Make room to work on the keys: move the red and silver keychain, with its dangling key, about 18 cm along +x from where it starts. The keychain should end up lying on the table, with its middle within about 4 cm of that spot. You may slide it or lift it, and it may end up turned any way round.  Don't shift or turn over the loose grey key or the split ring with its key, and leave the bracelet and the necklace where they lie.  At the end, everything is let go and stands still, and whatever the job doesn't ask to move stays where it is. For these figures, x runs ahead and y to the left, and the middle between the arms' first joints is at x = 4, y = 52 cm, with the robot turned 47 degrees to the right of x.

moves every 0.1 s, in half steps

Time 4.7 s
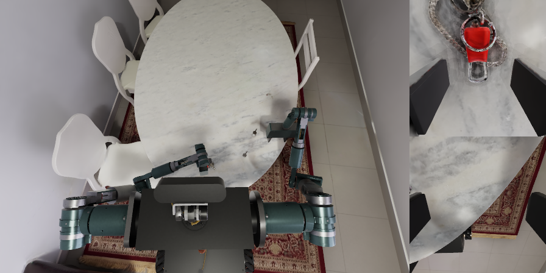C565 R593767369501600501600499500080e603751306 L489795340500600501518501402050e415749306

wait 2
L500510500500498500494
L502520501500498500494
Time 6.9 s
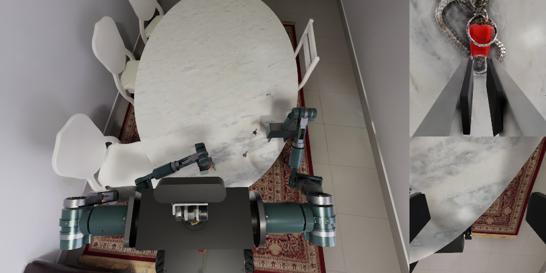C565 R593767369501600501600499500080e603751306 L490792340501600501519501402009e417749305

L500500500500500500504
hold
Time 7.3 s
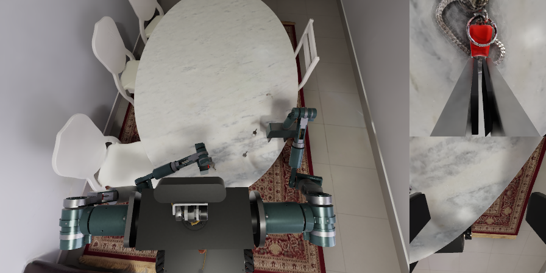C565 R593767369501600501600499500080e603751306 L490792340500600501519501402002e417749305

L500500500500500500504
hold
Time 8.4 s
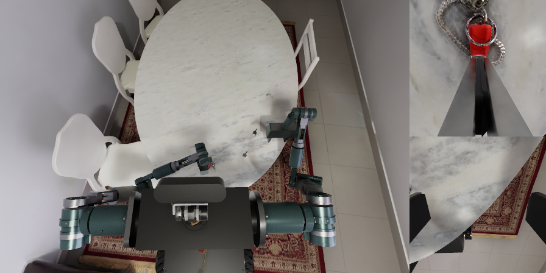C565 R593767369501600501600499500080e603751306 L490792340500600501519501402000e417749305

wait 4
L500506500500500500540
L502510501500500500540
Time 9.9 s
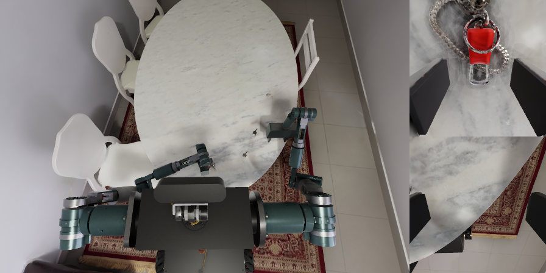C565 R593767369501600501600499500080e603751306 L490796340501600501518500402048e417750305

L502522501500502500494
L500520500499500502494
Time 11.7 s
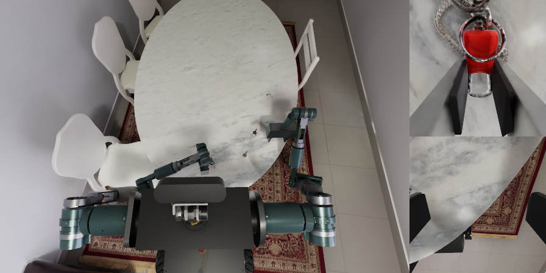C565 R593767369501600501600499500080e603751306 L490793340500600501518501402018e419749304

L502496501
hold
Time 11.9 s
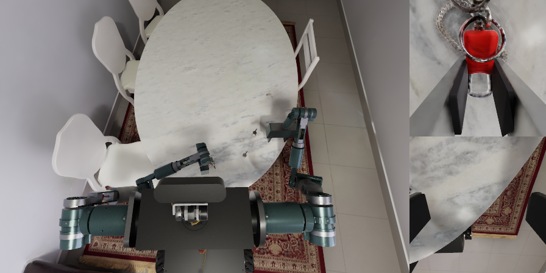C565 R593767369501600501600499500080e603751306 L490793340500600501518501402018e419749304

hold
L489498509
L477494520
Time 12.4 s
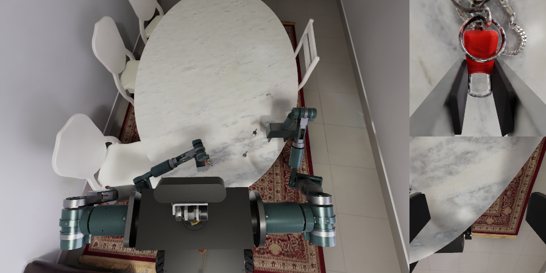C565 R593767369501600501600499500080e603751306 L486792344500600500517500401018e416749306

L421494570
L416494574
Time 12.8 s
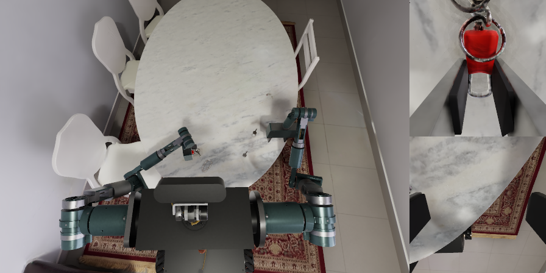C565 R593767369501600501600499500080e603751306 L466791362500600500517500402018e403748313

L426518566
L437530554e448488520
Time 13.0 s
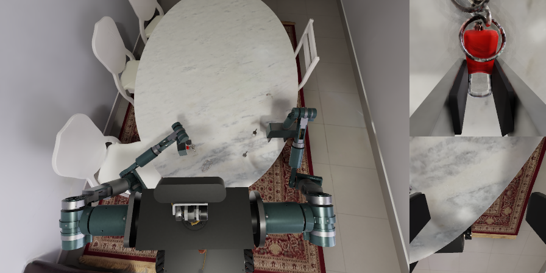C565 R593767369501600501600499500080e603751306 L460792367500600501518501402018e399747314

L464534529e461494512
L482534512
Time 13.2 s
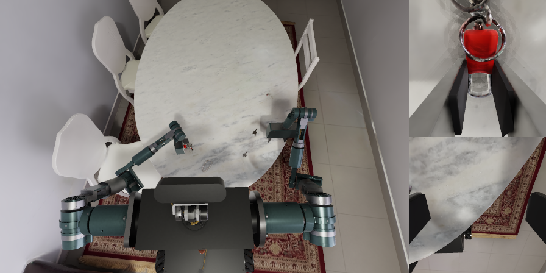C565 R593767369501600501600499500080e603751306 L456797371500600501518501402018e394746316

L496526502
L497518501
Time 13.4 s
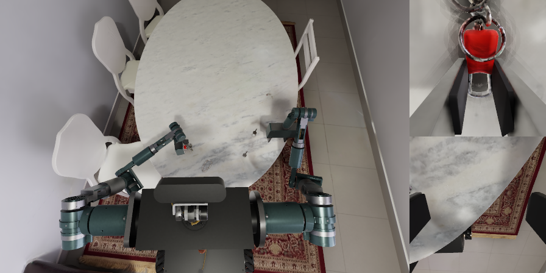C565 R593767369501600501600499500080e603751306 L456799371500600500518500402018e394746315

L500508500
hold
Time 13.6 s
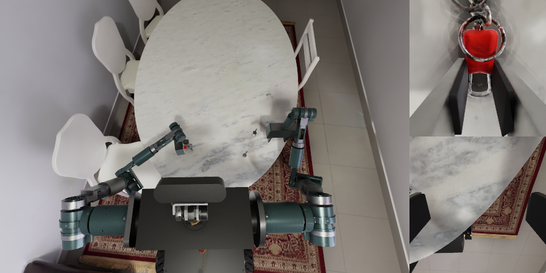C565 R593767369501600501600499500080e603751306 L456800371500600500518500402018e394747315

hold
hold
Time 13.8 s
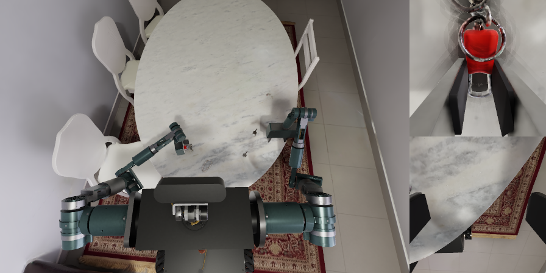C565 R593767369501600501600499500080e603751306 L456800371500600500518500402018e394747315

L500500500500500500523
L500500500500500500523
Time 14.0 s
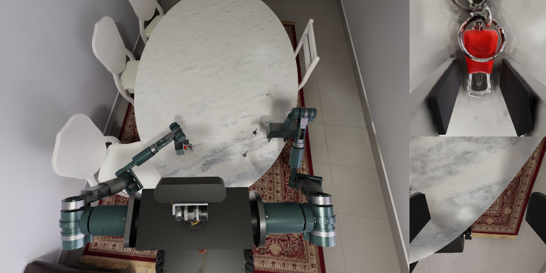C565 R593767369501600501600499500080e603751306 L456800371500600500518500402036e394747315

L500500500500500500508
hold
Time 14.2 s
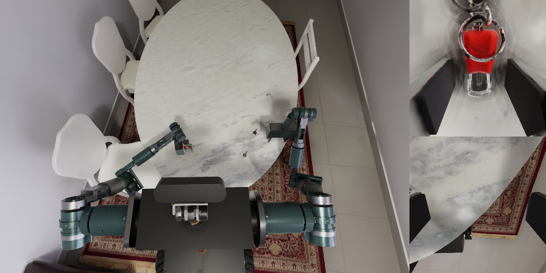C565 R593767369501600501600499500080e603751306 L456800371500600500518500402040e394747315

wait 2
L500488500
L500476500
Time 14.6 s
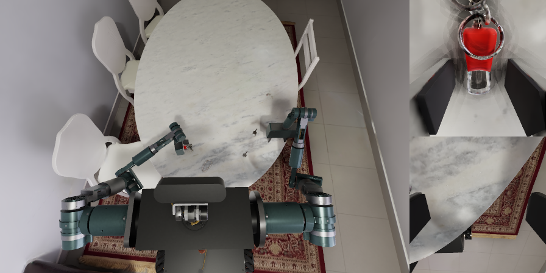C565 R593767369501600501600499500080e603751306 L455799371500600500518500402040e394746316

L500452500500500500540
L500434500500500500540
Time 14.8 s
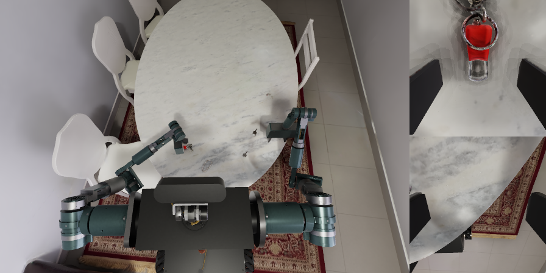C565 R593767369501600501600499500080e603751306 L455793370499600500518500402071e394745317

L502428504501500498518
L502428504
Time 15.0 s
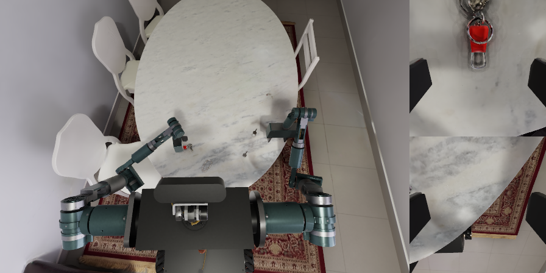C565 R593767369501600501600499500080e603751306 L455787371499600500518500402080e395744318

L503446502
L503464502e494482520
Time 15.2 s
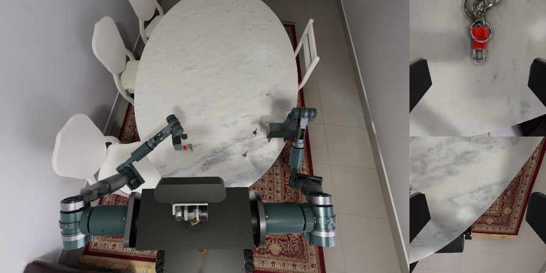C565 R593767369501600501600499500080e603751306 L456780371500600500518500402080e396742321

L502482501e490488515
L498494503
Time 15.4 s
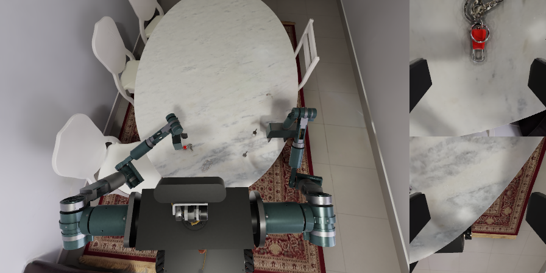C565 R593767369501600501600499500080e603751306 L456779371500600500518500402080e395741322

hold
hold
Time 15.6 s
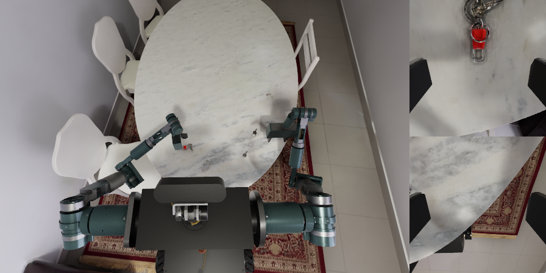C565 R593767369501600501600499500080e603751306 L456779371500600500518500402080e395741322

hold
hold
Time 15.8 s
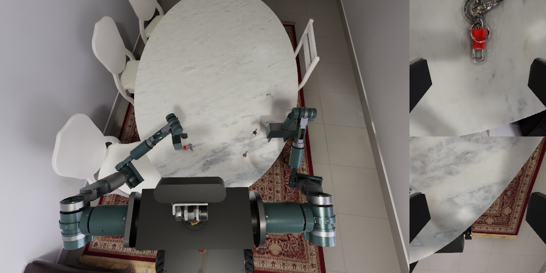C565 R593767369501600501600499500080e603751306 L456779371500600500518500402080e395741322

hold
hold
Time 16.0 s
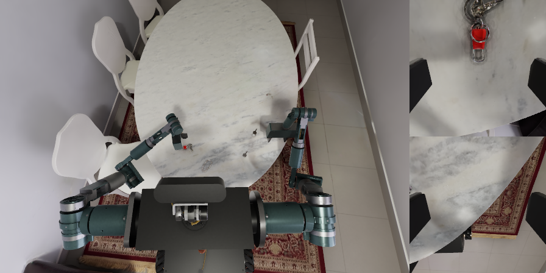C565 R593767369501600501600499500080e603751306 L456779371500600500518500402080e395741322

hold
hold
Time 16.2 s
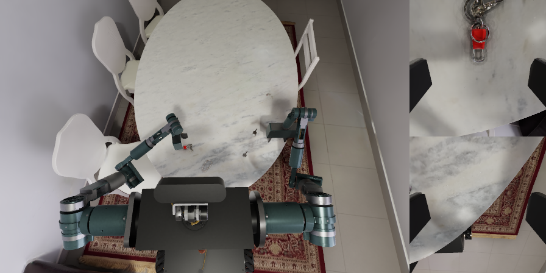C565 R593767369501600501600499500080e603751306 L456779371500600500518500402080e395741322

hold
hold
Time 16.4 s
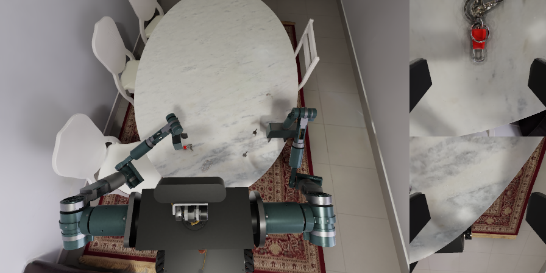C565 R593767369501600501600499500080e603751306 L456779371500600500518500402080e395741322

hold
hold
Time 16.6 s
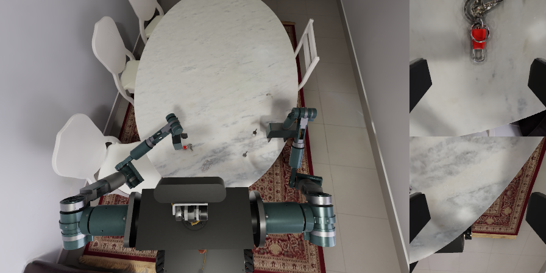C565 R593767369501600501600499500080e603751306 L456779371500600500518500402080e395741322

done
